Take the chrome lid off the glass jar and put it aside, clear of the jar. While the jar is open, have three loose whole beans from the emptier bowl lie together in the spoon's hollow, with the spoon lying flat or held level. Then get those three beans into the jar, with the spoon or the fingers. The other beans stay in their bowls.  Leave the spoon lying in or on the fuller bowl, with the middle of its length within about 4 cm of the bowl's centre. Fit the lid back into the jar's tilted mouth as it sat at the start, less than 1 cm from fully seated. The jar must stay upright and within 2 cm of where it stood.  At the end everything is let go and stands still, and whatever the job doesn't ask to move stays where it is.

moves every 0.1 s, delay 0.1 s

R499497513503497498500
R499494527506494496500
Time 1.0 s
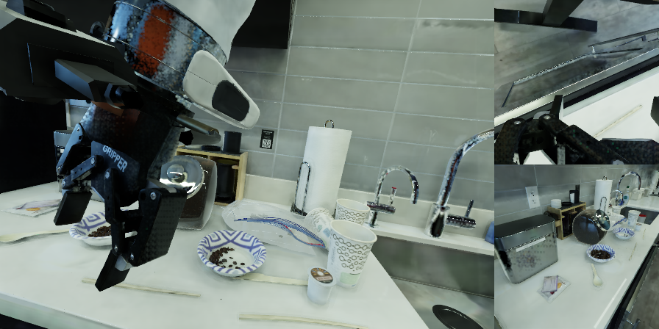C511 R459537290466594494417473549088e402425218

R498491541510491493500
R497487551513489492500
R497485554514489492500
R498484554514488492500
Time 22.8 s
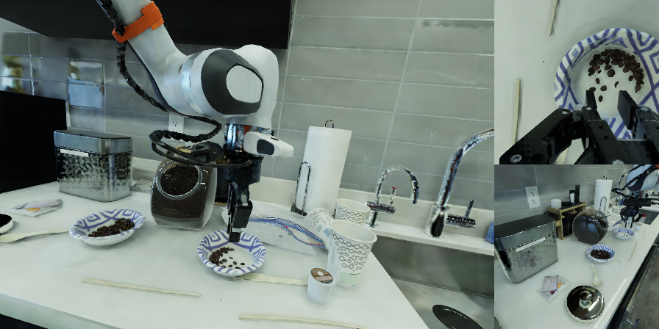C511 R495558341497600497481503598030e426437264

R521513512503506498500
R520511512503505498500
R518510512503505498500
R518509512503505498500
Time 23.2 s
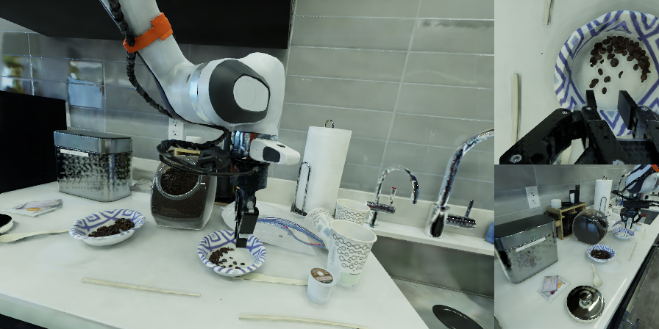C511 R499561341498600497485503599030e427439266

R518509512503504498500
R516509511503504498500
R514508511503503499500
R511507511503503499500
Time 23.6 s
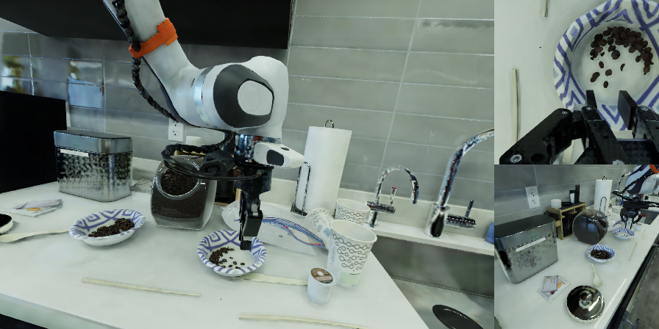C511 R501562341499600498488502599030e428440267

R510505511503502499500
R509505511503502499500
R509504511502502499500
R508505509
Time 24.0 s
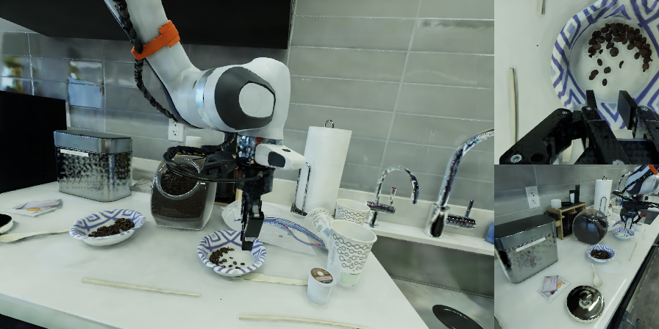C511 R502562342499600499489501599030e429440267

R506504506
R503503504
R500501502
R499499501
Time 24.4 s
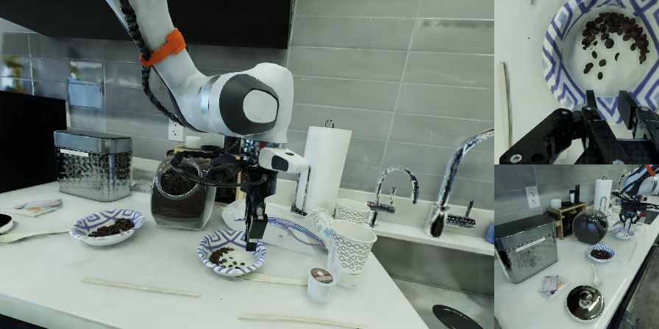C511 R504564344500600500490500600030e430442269

R498498500
R498498499
R498498498
R498499498
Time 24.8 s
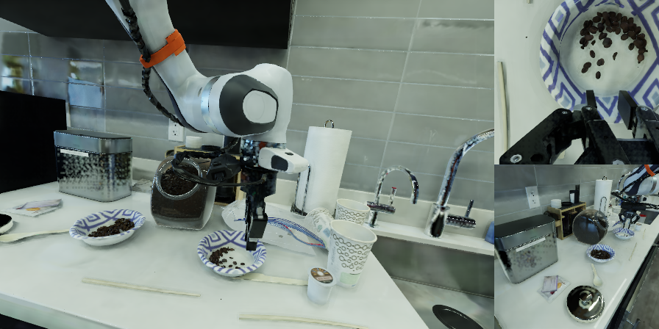C511 R504564345500600500490500600030e430442269

R498499498
R498499498
R498499498
R498499498
R498499498
R498499498
R498499498
R498499498
R498499498
R498499498
R498499499
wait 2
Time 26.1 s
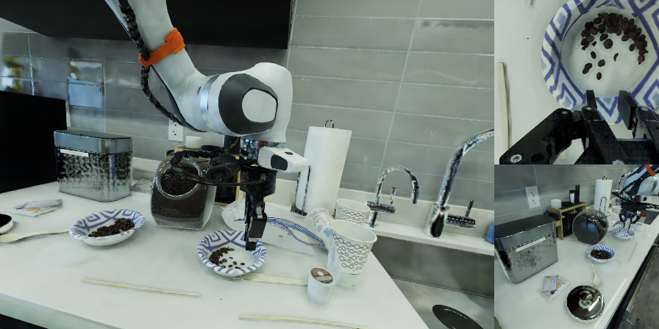C511 R504563344500600500490500600030e429442269

hold
hold
R499503500501499492490
R498506499502499483490
R498508498502499476492
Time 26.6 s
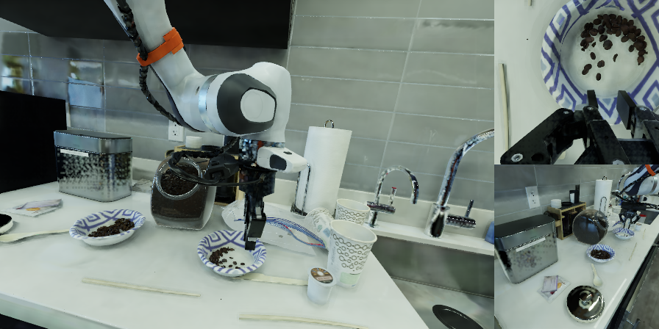C511 R504564344502600500490500600024e428441269

R495509497502499474500
R494506497502499480500
R495505497503499480500
R499504497504499478500
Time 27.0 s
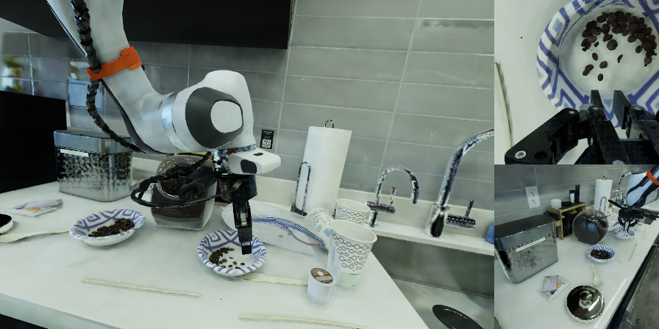C511 R502567344524597501490501599020e423439269

R501503498503499481500
R498502500503499488500
R499500502502499494500
R504498504502499496500
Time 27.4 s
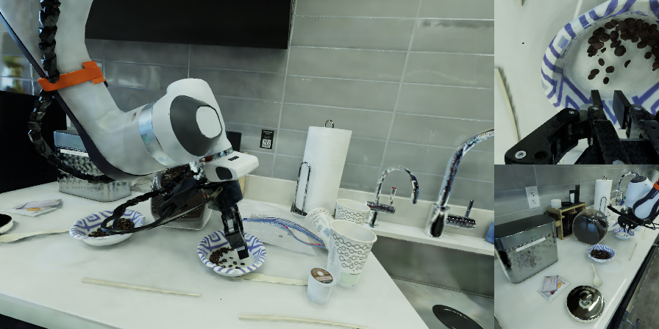C511 R501568343539592503491501600020e418438270

R506497503501498497500
R505498503501498498500
R503499503
R502500503
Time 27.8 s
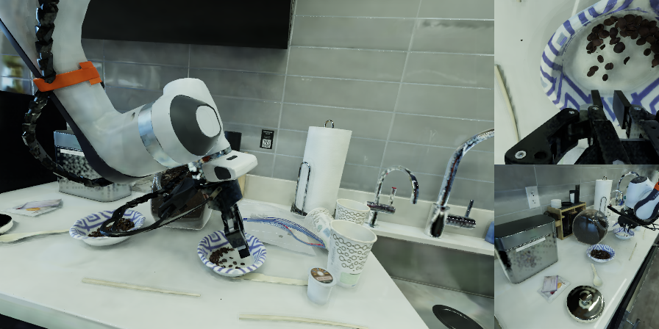C511 R502567343541591504490500600020e418438270

R501501502
hold
hold
hold
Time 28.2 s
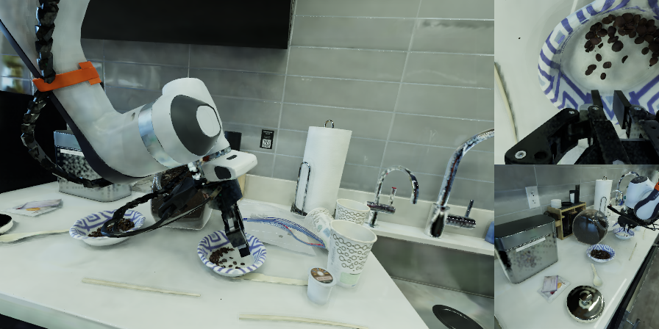C511 R502567343542591504490500599020e418438270

hold
hold
hold
hold
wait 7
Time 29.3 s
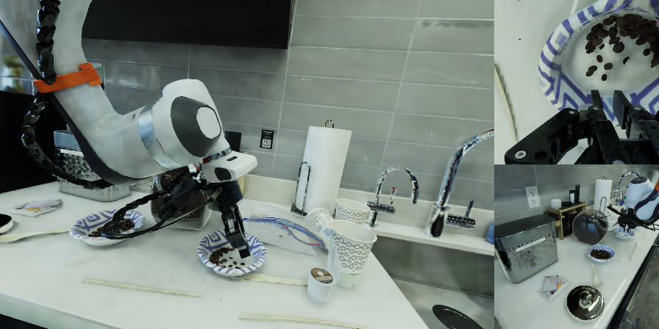C511 R502568343542591504490500599020e418438270

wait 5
R500506499
R499510499
R499513499
R499511500
R499510500
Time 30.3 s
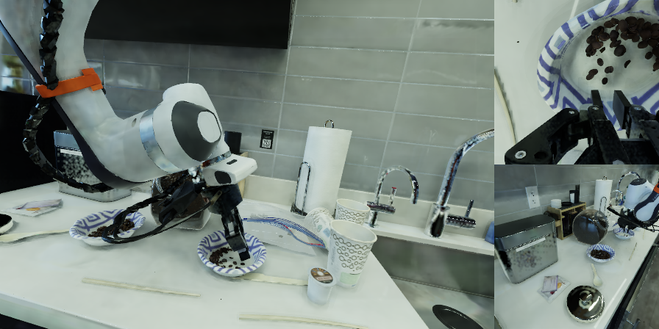C511 R502570343542591504489500599020e418439271

R500509501
R500509501
R500509501
R500509501
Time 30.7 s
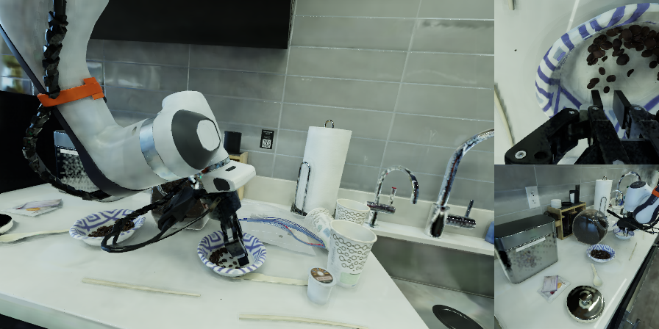C511 R502573343542591504489501599020e419441273

R500506501
R500503501
hold
hold
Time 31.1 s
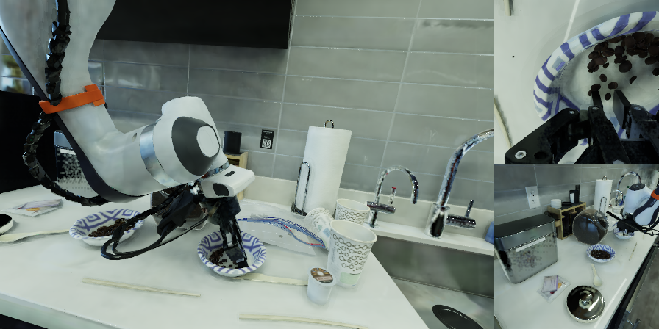C511 R502575343542591504489501599020e419442275

hold
hold
hold
R500501500
R500502500
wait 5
R500502500
R500502500500500500480
R500502500500500500480
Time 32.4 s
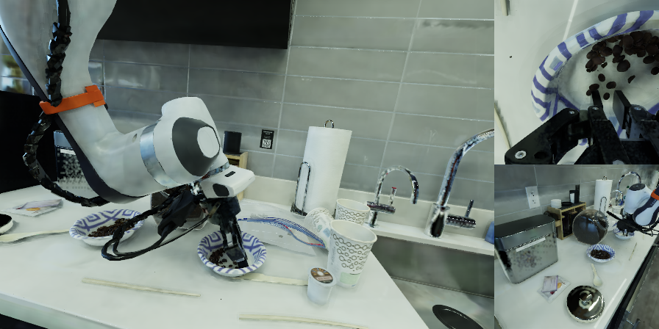C511 R502575344542591505489500599018e419442275

R500502500500500500484
R500502499499500500494
R500502499
R500502499
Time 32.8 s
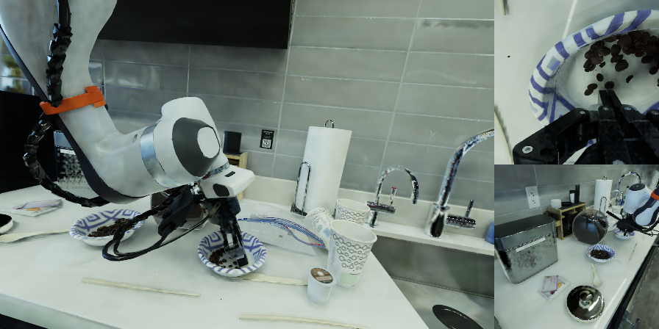C511 R502575344542591505489500599004e419442275

R500502499
R500502499
R500502499
R500502499
R500502499
R500502499
R500502499
R500502499
R500502499
R500502499
R500502499
R500502499
R500502499
R499488499
R498473499
R485466499499499501496
R471461498499499503500
R457461496498497504500
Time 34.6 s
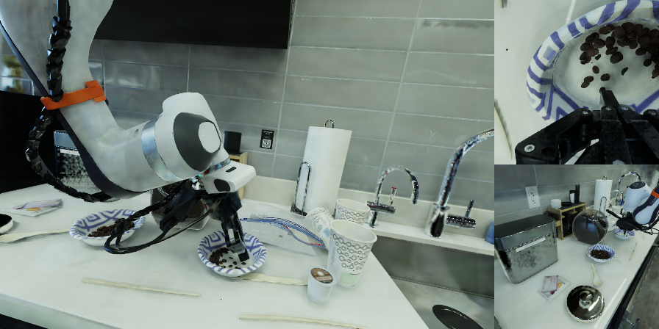C511 R502572345542591505490499599000e418440273

R446468494498497506500
R500500500500500500500
R500500500500500500500
R509504498
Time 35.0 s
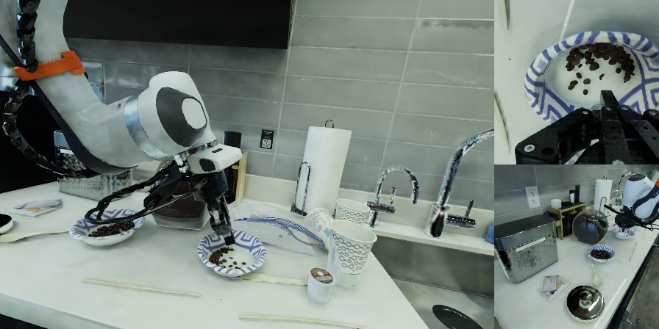C511 R494566347540591506488499599000e416437268

R504500501
R501495503
R501493503
R500493503
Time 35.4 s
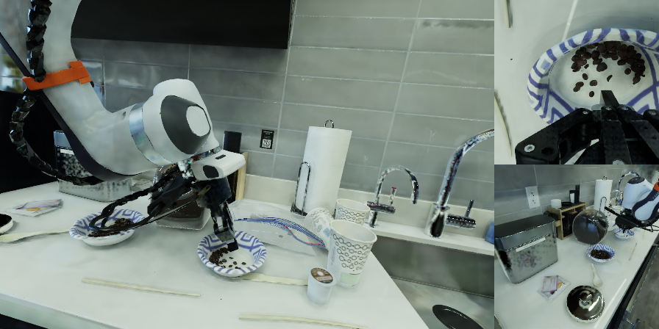C511 R496568346540591505489500599000e416438270

R500493502
R500494502
R499495501
R499496500
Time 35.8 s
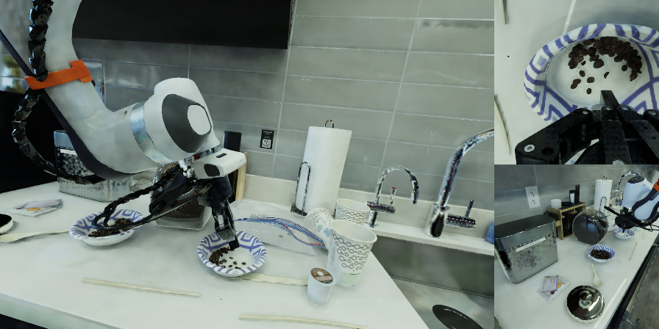C511 R496567347541591505489499599000e416438270

R498497499
R498497498
R498498498
R498499497
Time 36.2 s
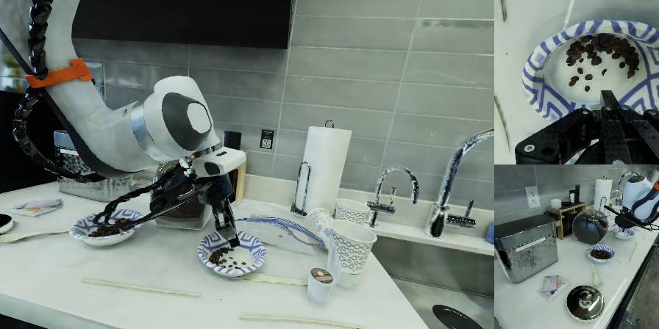C511 R497566347541591506489499599000e416438270

R498501497
R498501497
R498501497
R498501498
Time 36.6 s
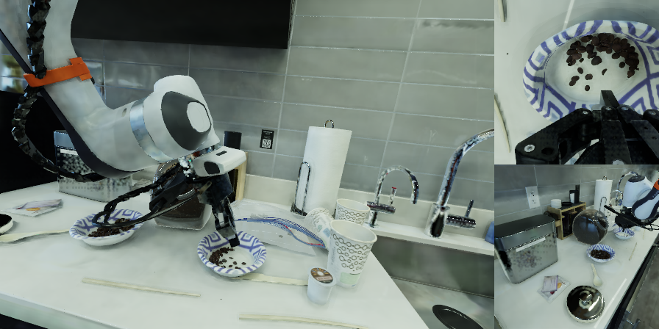C511 R496566347541591506489499599000e416437269

hold
hold
hold
hold
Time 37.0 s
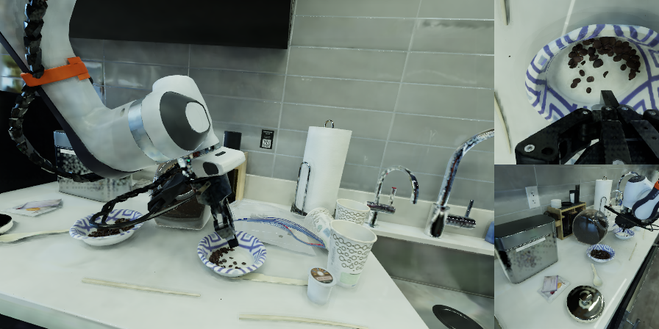C511 R496567347540591506489499599000e416437269

hold
R505501498498499508514
R509503495497499516505
R510502496497499514500
R514501497497499515504
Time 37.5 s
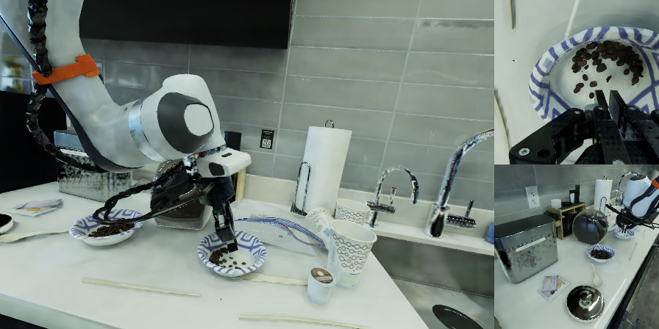C511 R496568345533594505488499599008e418437269

R512501498497499515510
R509503500497499517507
R508503503498499512500
R510505504498499511500
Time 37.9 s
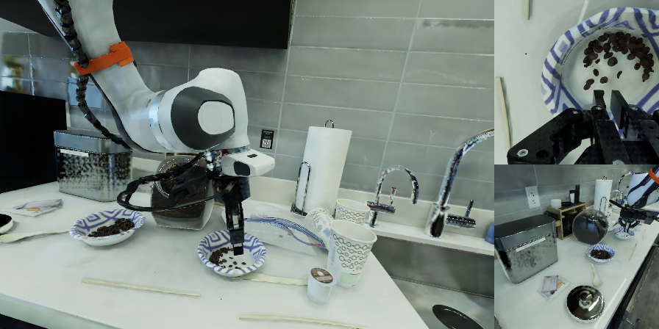C511 R499567343518598503487499599015e422438267

R510509504497499512500
R511511503496499514500
R513511503497500514500
R512510505498500510500
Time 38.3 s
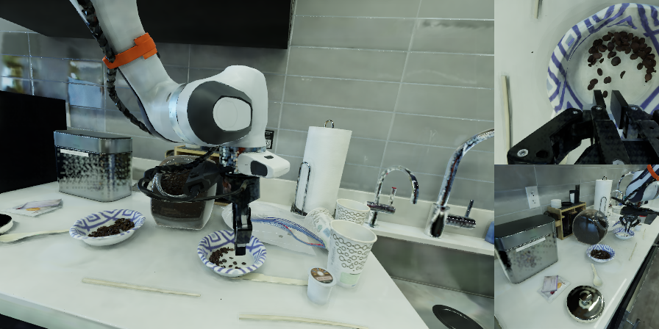C511 R499567342507600502486499599015e425439267

R510509506498501506500
R507509507498501503500
R504508507
R503507506
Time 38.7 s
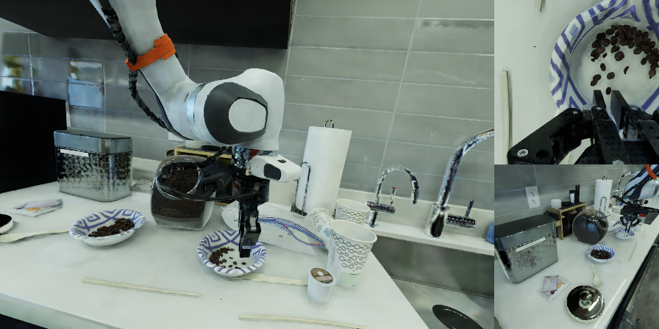C511 R501567342501600501485500599015e428441269

R504507505
R505506504
R505505502
R503503501
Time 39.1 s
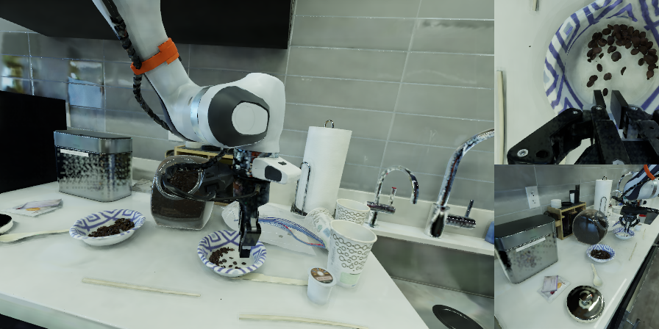C511 R502569343500600500485500599015e429442270

hold
hold
R498498500
R498498500
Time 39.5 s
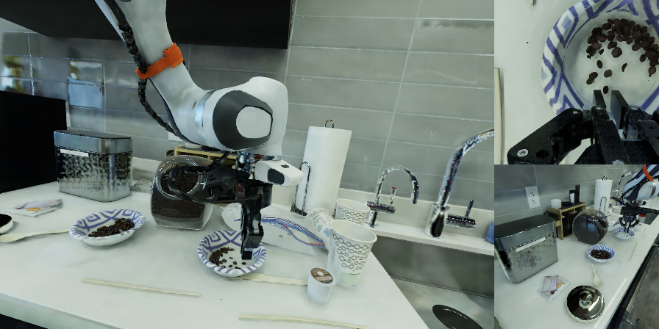C511 R503570343500600499486501599015e430443271

R499498499
R499498499
R499498498
R499498498
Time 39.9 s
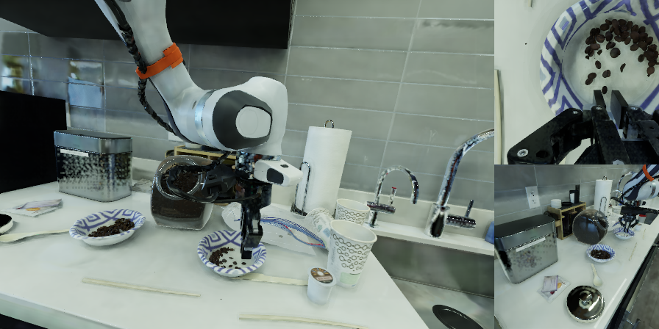C511 R502569343500600500487500599015e430443271

R499498498
R499498498
R499498498
R499499498
R499499498
R499500498
R499500498
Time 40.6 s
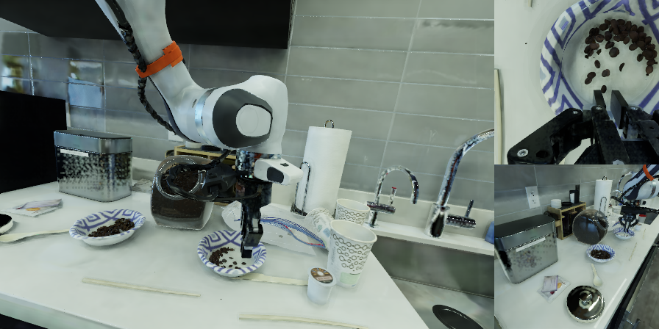C511 R502569343500600500487500599015e430443270

R499501498
R498506499
R497511500
R497513501
R498513503
R501513505
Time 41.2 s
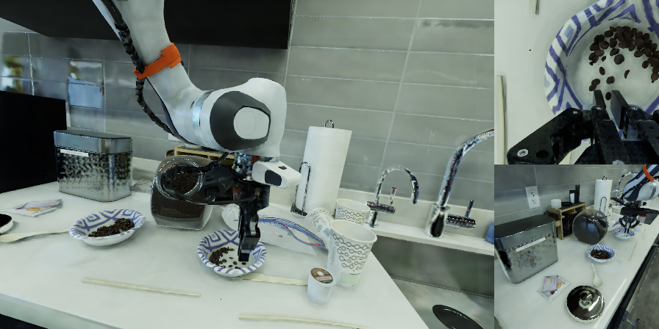C511 R501570342499600498487501599015e430443270

R503514506
R504516507
R505517508502500498500
R505517508502500498500
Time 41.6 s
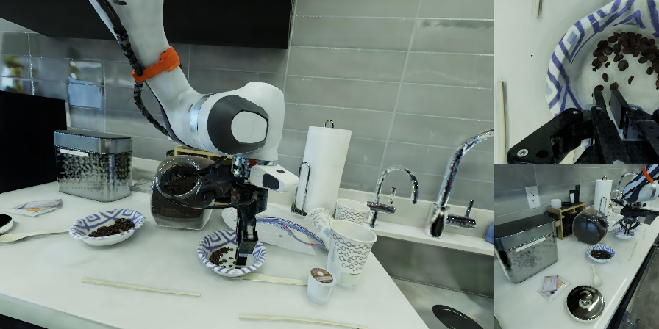C511 R500572341498600498486502599015e430443271

R505514509503500498500
R505511509503500498500
R504509509503500498500
R504508509
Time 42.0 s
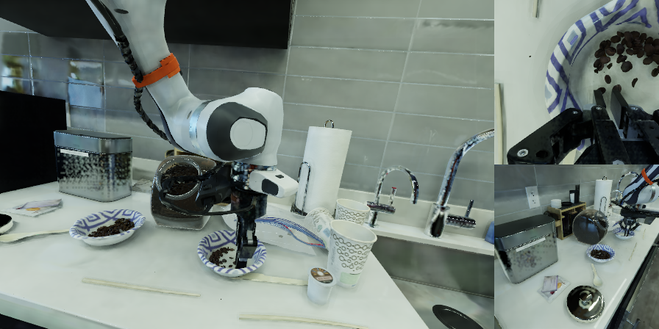C511 R500574341499600498486502599015e431444272

R504507509
R504507509
R503507507
R502506505
